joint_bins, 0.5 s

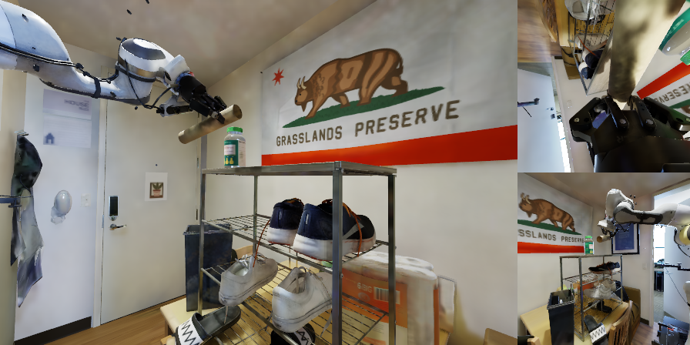R joints 22 -3 0 -76 -46 95 92, 594 34 778, 53 -56 -64, 85 35 39, 34. Camera 264 -516 594, 65 76 3, 76 -65 2

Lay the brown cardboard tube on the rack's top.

117 137 115 136 140 133 125 0
